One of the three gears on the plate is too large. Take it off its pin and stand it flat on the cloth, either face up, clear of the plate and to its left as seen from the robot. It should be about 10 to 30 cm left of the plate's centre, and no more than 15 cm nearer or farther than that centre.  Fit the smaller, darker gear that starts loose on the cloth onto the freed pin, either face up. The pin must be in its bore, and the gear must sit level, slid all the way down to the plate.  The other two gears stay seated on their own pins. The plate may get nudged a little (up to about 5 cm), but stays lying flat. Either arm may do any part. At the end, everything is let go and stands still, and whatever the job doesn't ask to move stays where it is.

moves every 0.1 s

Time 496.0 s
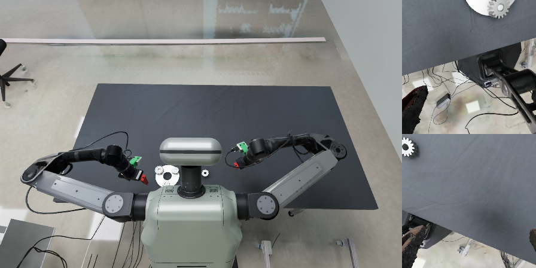C559 R555741349495599514592499538091 L424748330520597486594478476093

L501502503501502500500
R500499502 L504508513504507499500
R500499502 L507516524507513498500
L511524533510518497500
L515530539512522497500
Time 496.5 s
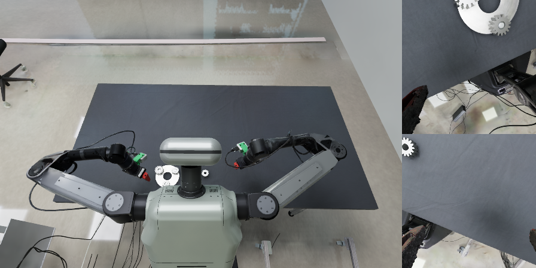C559 R555741349495599514592499538091 L426755341520598494587480455093

L518536540513525498500
L521540539514526498500
L523542535513526499500
L522540529512524500500
L522535522510521500500
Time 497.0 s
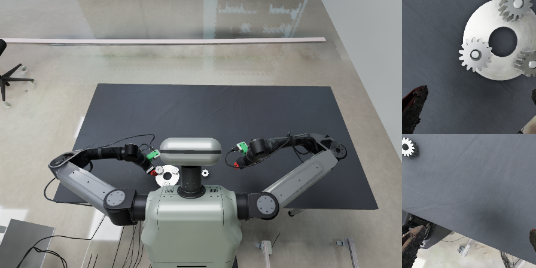C559 R555741349495599514592499538091 L433773358520598508562494422093

L519528515508516500500
L515517509505510499500
L510507503502505499500
L506501501
L504500501
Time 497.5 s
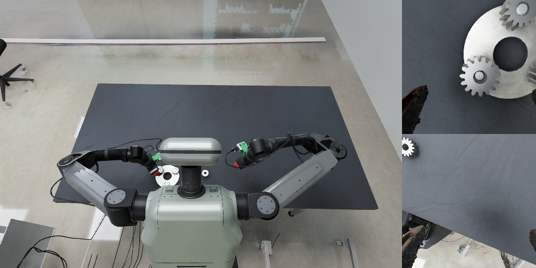C559 R555741349495599514592499538091 L437780362522597512549500413093

L504500501
L504500501
L504500501
L503500500
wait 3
L502506500500500499481
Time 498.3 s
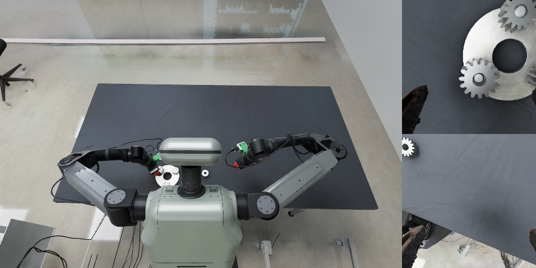C559 R555741349495599514592499538091 L438780362522597512549500413093

L503512501500500499481
L503515501499500500490
L504515501
L504514501
L503511500
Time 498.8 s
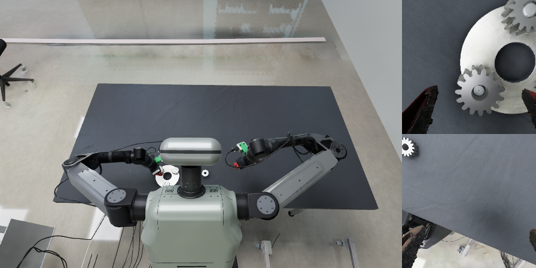C559 R555741349495599514592499538091 L440787363523597512548499412075

L501512500500500500491
L501514500500500500491
L500516499500499500495
L500515500
L500510499
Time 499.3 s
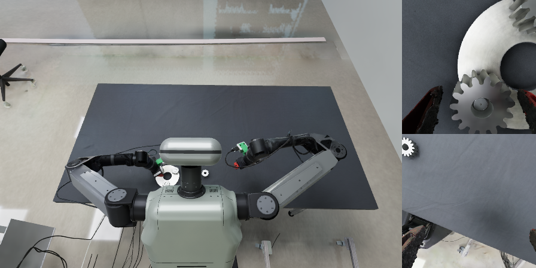C559 R555741349495599514592499538091 L440794363523597512549500413066

L500504500500500500460
L500501500500500500460
L500500501500500500460
L500500500500500500460
L500500500500500500460
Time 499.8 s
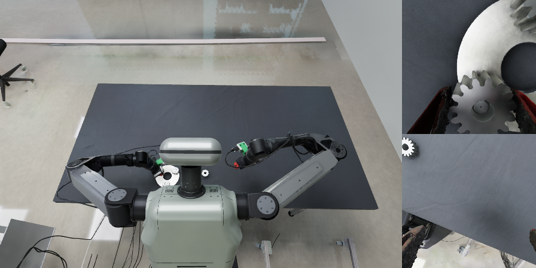C559 R555741349495599514592499538091 L440794363523597513548500413051

L500500500500500500460
L501497500
L503494501
L502490501
L502487501
L501483502
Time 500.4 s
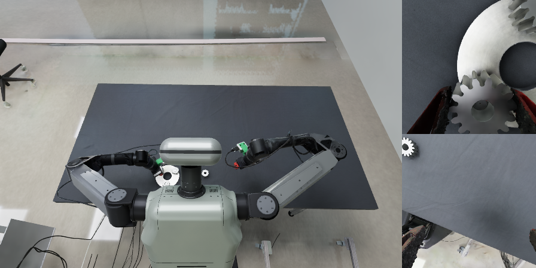C559 R555741349495599514592499538091 L440793362522597512549499413051

L501482502
L500482502
L501481502
L500480502
L500480503
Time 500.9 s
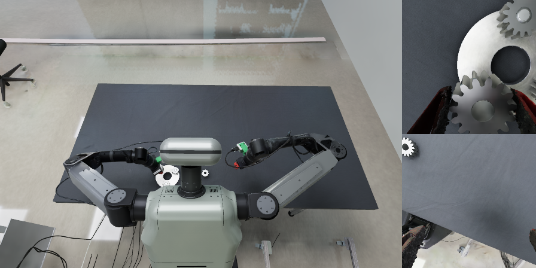C559 R555741349495599514592499538091 L441785362523597511548499412051

L499485503
L499485503
L499483502
L499480503
L499481503
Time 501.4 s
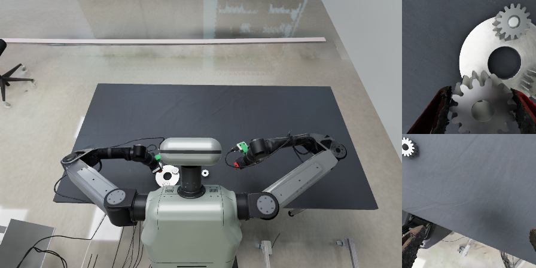C559 R555741349495599514592499538091 L441779362523597511548499412051

L499486503
L499491503
L498495502
L498496502
L499496502
L499496502
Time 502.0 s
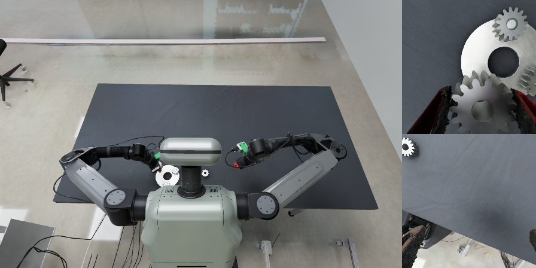C559 R555741349495599514592499538091 L441777363522597511548499412051

L499496502
L499497501
hold
hold
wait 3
L494506503499498500490
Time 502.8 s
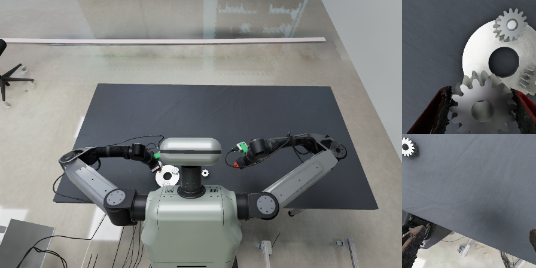C559 R555741349495599514592499538091 L441776363522597512548500413051

L477520510498494499490
L452537516498490498490
L425547516499486500490
L417544509500487503490
L435531501500490504490
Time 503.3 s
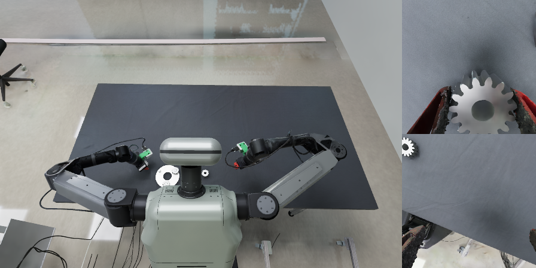C559 R555741349495599514592499538091 L414793370520597515562500421051

L470513498500495501490
L496504499
L504501500
L502501499
L502501499
L502501499
L502501499
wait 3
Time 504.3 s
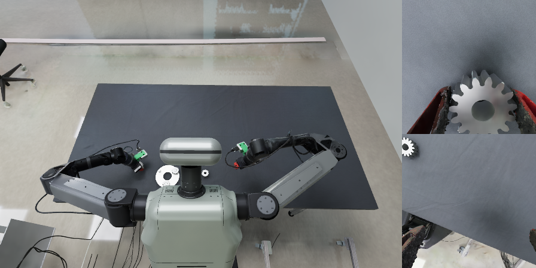C559 R555741349495599514592499538091 L410795370520597516564500423051

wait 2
L500505500
L500509500
L500507500499500501516
L500503500500500501516
L501502500500500500512
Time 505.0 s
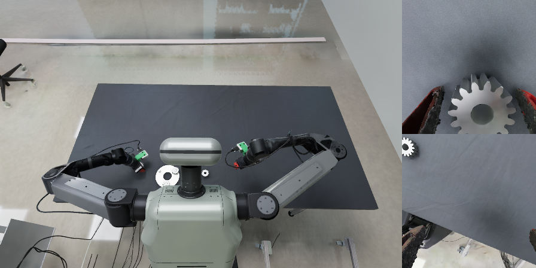C559 R555741349495599514592499538091 L411796370520597516563500422063

L499502498
L498502498
L498502498
L498501498
L499495499
L499489499
L499485500
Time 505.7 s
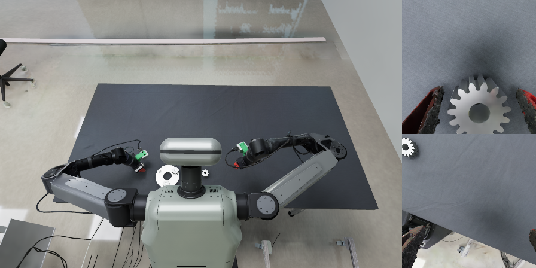C559 R555741349495599514592499538091 L411795370521596516563499422064

L498483500
L497484500
L497488500
L498487500
L498486499
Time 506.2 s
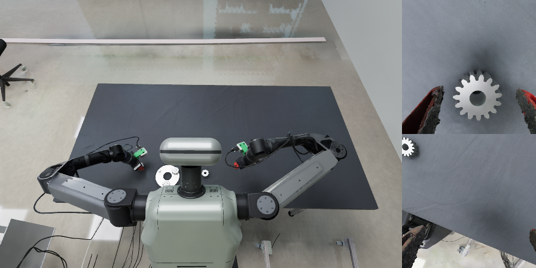C559 R555741349495599514592499538091 L411788370521596516563499422064

L498484500
L498484500
L498484500
L498488500
L498494500
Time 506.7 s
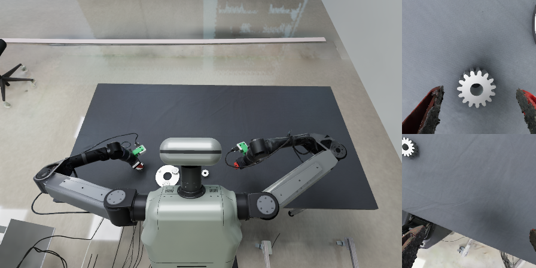C559 R555741349495599514592499538091 L411781370521596516563500422064

L498498499
L498499499
L498499499
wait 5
L503501501500501500500
L512503504499504500500
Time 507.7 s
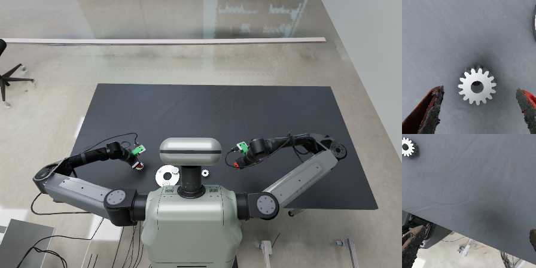C559 R555741349495599514592499538091 L411781370520597516563500422064

L525506508499507500500
L542508512499511499500
L554509514499515499500
L565509513499518499500
L575509511499519499500
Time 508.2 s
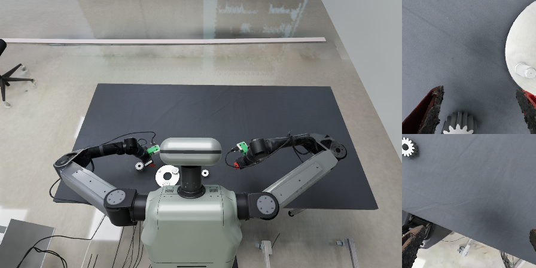C559 R555741349495599514592499538091 L432785374523597509545497411064

L584507507499521498500
L590504502499522498500
L593501496500523499500
L593498489501523499500
L591495483501522498500
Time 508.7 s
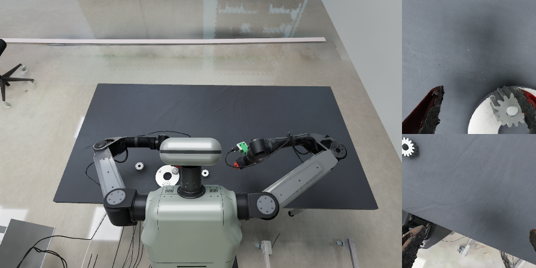C559 R555741349495599514592499538091 L472786372525597500512497401064

L586493479501521498500
L578491476501519498500
L568490475501516499500
L555490476502514499500
L541492481502511499500
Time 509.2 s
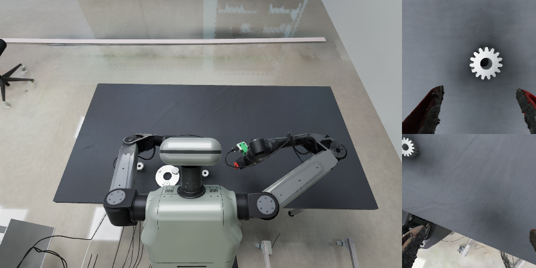C559 R555741349495599514592499538091 L501782362525597495486498401064

L526495487501506499500
L512498495
L504500499
hold
hold
hold
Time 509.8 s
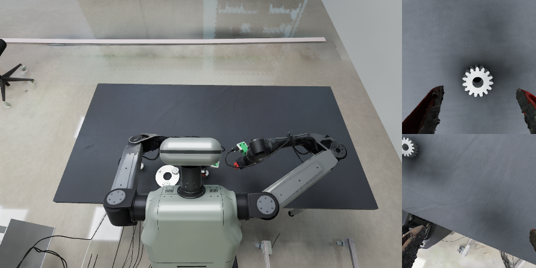C559 R555741349495599514592499538091 L507781359526597494481500402064

hold
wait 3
L500506500
L500512499
L500516497
L501516497
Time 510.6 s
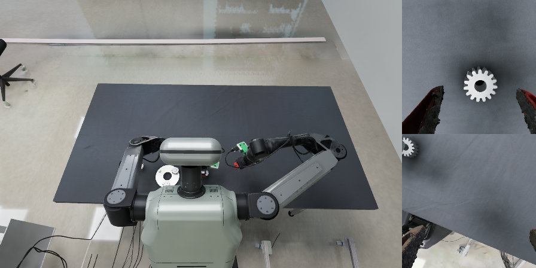C559 R555741349495599514592499538091 L507784359526597495481500402064

L500516498
L500516498
L500516497
L501512498
L500512498499501500493
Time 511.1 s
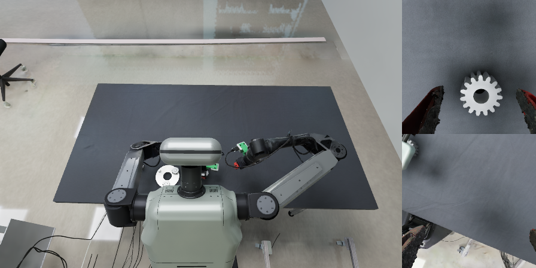C559 R555741349495599514592499538091 L507791359526597495481500402064

L500513499499501500493
L501515499499500500495
L501513498
L502507498500500499460
L502502498500500499460
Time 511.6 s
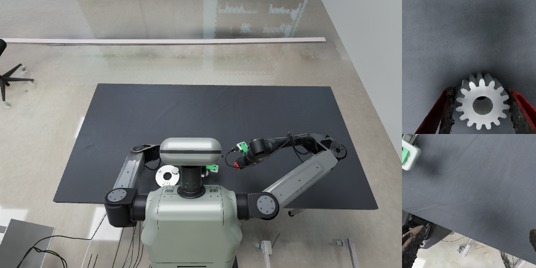C559 R555741349495599514592499538091 L507797359524597495481500402043

L502500499500500499460
L502500499500500499460
L502500499500500499460
L502500499500500499460
L502494500
L501488499
L501484500
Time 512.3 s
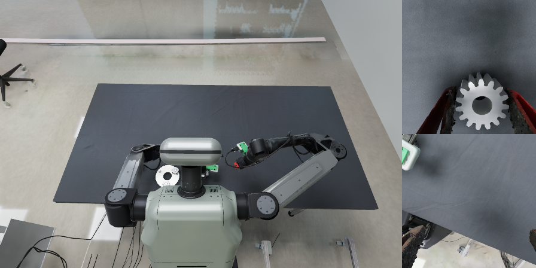C559 R555741349495599514592499538091 L507796359525597495482499402042

L500481501
L500482502
L500482501
L500486501
L499486501
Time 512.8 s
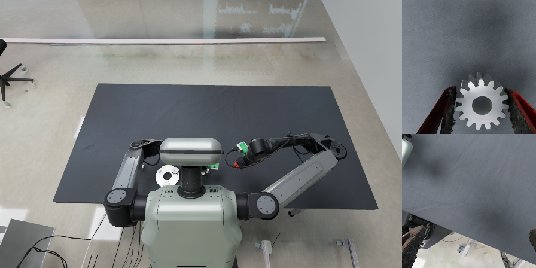C559 R555741349495599514592499538091 L507789359525597495482499402042

L499485500
L500482501
L500482501
L500482500
L501482500
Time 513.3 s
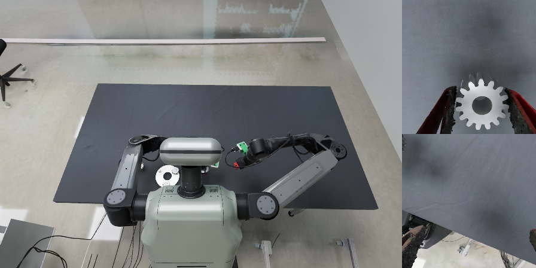C559 R555741349495599514592499538091 L507782359525597495482499402042

L501486500
L501492500
L501496499
L500497499
L500497499
L500497499
L500497500
L501498500
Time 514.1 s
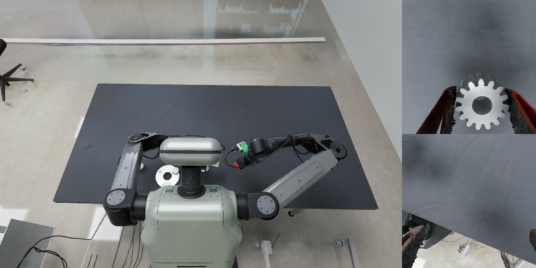C559 R555741349495599514592499538091 L507779360525597495482500402042

hold
hold
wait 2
L495501502
L482504506
L464508511499500500490
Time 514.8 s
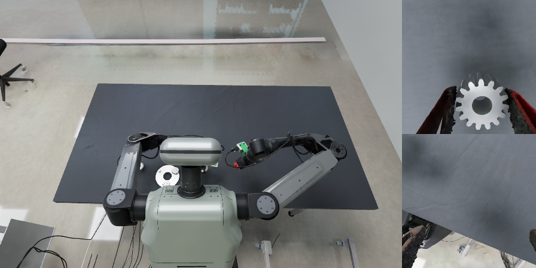C559 R555741349495599514592499538091 L506779359525597495480500402042

L444513517
L430515517
L420515513
L415513508498498501490
L414510503499497501490
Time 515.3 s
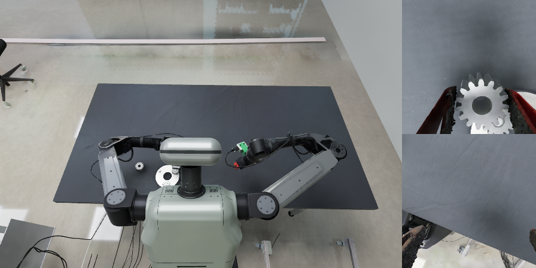C559 R555741349495599514592499538091 L475784366525597493478499402042

L418506497500496501490
L426504492500497500490
L438501490
L451500490500497501490
L469500493
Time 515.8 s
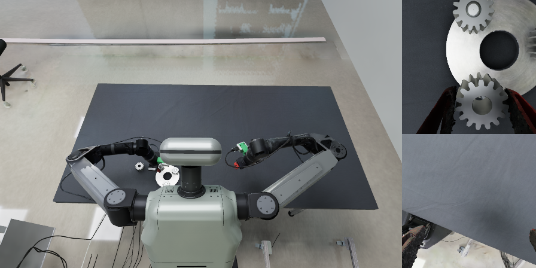C559 R555741349495599514592499538091 L441785364524597495481500402042

L488501496
L497501498
L500501498
L500501498
hold
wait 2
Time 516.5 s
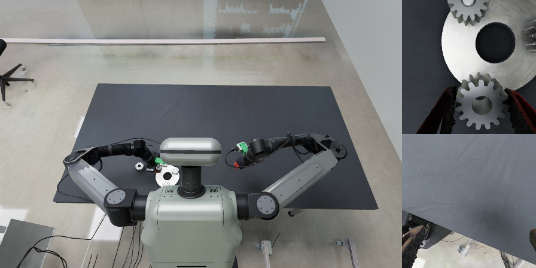C559 R555741349495599514592499538091 L440785363524597495481500402042

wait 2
L500501499
L500502499
L499503499
L499503500
L499502501
L499502501
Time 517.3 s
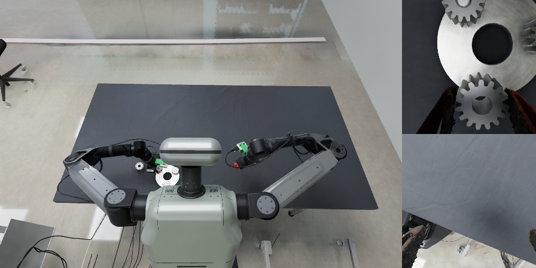C559 R555741349495599514592499538091 L440786362525597494481499402042

L499503501
L499503500
L499503500
L499503501
L499502501
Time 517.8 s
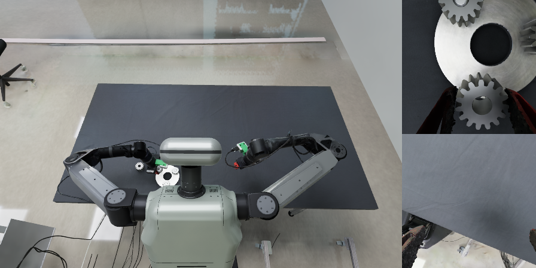C559 R555741349495599514592499538091 L440787361525597494481499402042

hold
L499500502
L499500502
L499500502
hold
L499501503
L498503504
L499504503
L500504500
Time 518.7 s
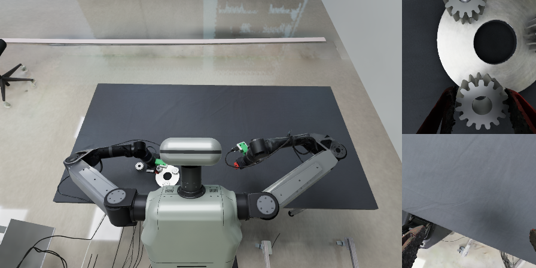C559 R555741349495599514592499538091 L440788362525597495481499402042

L500504499
L500504499
L501505500
L501506499
L500507500
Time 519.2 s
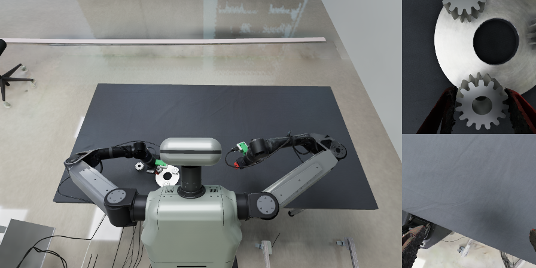C559 R555741349495599514592499538091 L440790362525597494481499402042

L499506500
L499505500
L500505500
L500504500
L500504500
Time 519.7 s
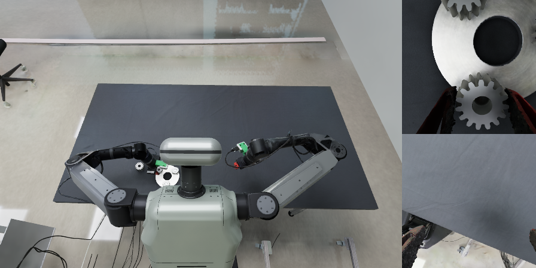C559 R555741349495599514592499538091 L440792362525597494481499402042

L499504500
L499504500
L500503500
L500503500
L500504500
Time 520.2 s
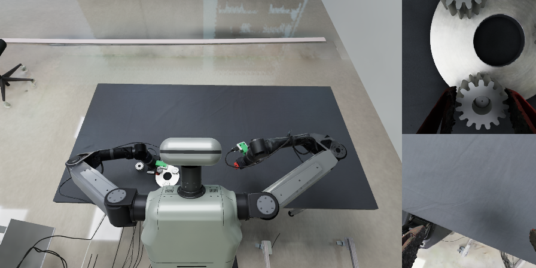C559 R555741349495599514592499538091 L440793362525597494481499402042

L499504500
L499504500
L500503500
L500503500
L500503500
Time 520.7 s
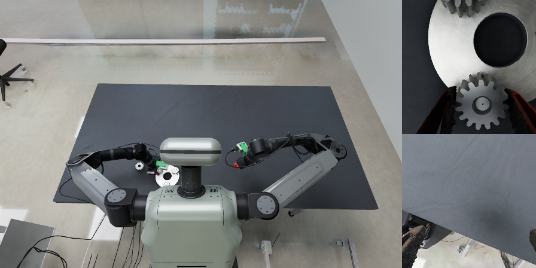C559 R555741349495599514592499538091 L440795362525597494481499402042

L500503500
hold
hold
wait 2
L499500500500500500516
L499500500500500500516
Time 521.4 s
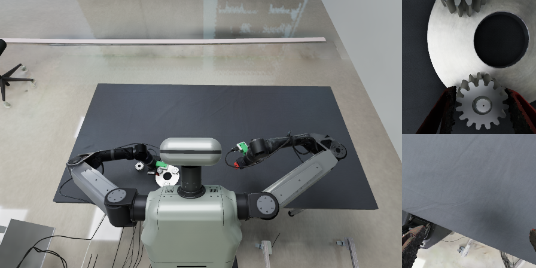C559 R555741349495599514592499538091 L440795362525597494481499402049

L500500500500500500513
hold
hold
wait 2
L499494499500500500506
L500488499500500500506
